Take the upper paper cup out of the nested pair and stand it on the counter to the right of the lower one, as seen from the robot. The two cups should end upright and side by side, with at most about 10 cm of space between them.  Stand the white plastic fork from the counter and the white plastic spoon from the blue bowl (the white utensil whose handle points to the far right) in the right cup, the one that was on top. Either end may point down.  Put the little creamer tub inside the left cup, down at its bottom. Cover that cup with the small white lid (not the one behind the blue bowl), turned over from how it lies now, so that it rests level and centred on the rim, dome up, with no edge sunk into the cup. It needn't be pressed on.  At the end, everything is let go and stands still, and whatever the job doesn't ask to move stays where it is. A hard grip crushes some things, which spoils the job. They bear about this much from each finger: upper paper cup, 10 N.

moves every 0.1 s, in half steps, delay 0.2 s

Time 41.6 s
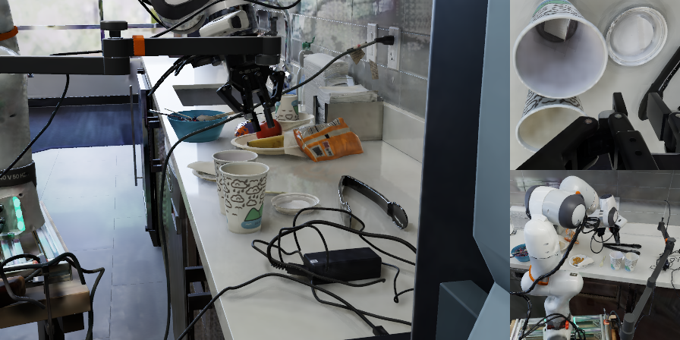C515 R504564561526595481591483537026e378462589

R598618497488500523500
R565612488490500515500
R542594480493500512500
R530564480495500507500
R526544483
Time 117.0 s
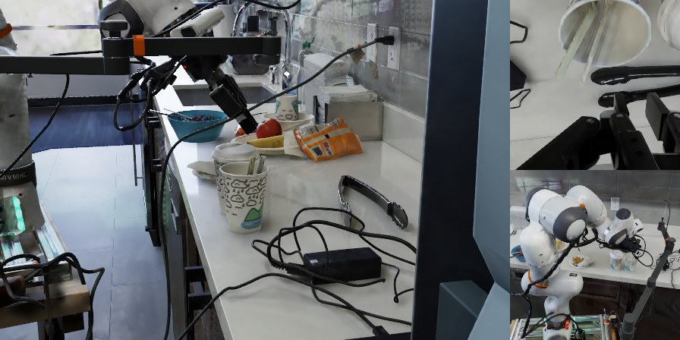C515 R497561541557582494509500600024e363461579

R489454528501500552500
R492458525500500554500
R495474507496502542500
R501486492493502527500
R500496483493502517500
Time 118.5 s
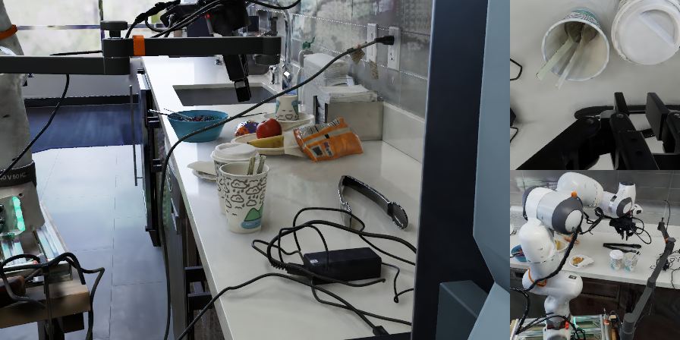C515 R494549549521598498508500600024e368461585

hold
hold
hold
hold
hold
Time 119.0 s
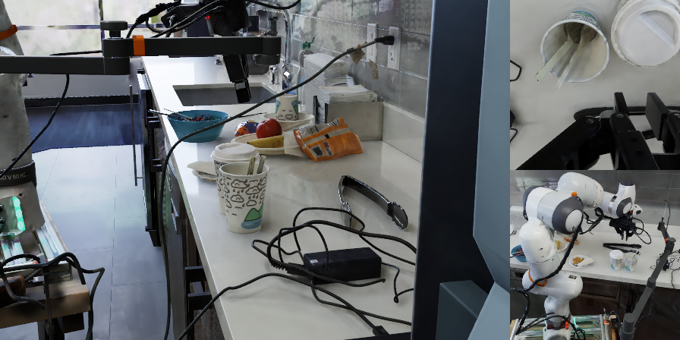C515 R494549550520598498508500600024e368461585

R500498500500500500540
R502498501500500500540
R500498500500500500540
R500500500500500500540
R500500500500500500540
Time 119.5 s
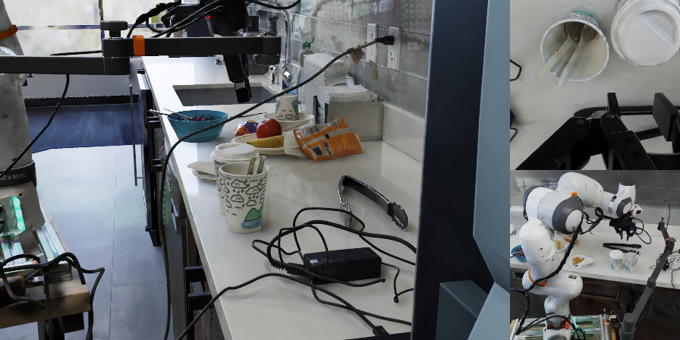C515 R494549550520598498508500600040e368461585

R499500502500500500535
R499500502500500500526
R499500502500500500518
R500500500500500500509
hold
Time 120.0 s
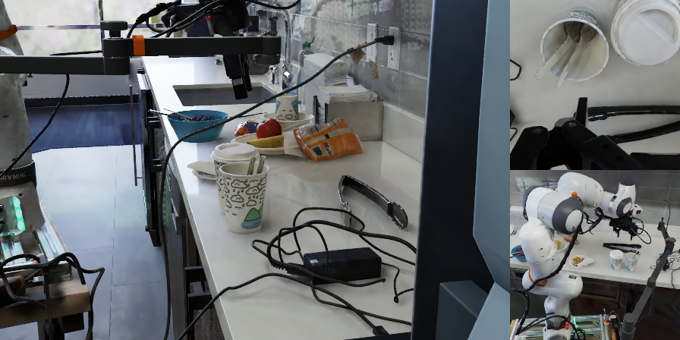C515 R494549550520598498508500600085e368461585

hold
hold
hold
hold
hold
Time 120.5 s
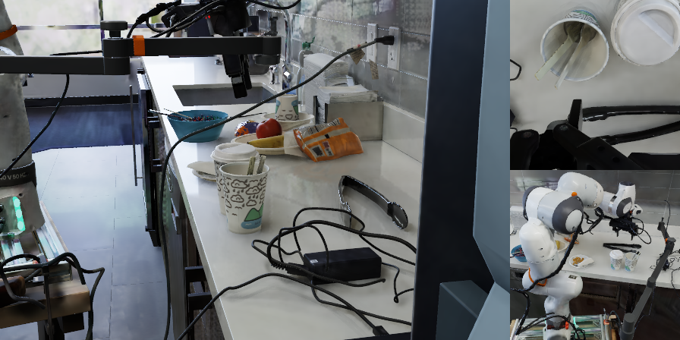C515 R494549550520598498508500600089e368461585

hold
hold
hold
hold
hold
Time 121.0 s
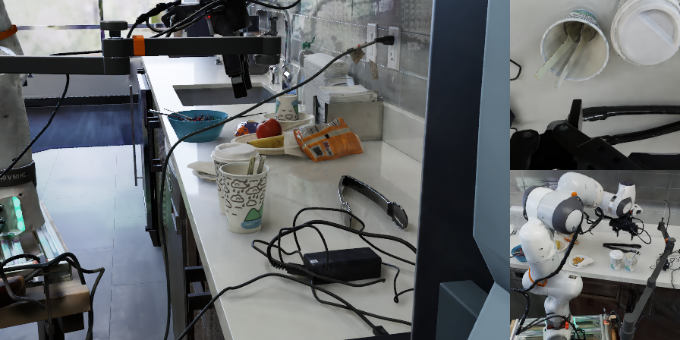C515 R494549550520598498508500600089e368461585

hold
hold
hold
hold
hold
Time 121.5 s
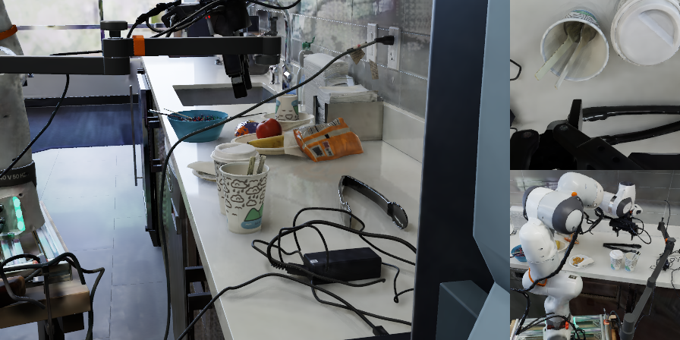C515 R494549550520598498508500600089e368461585

done
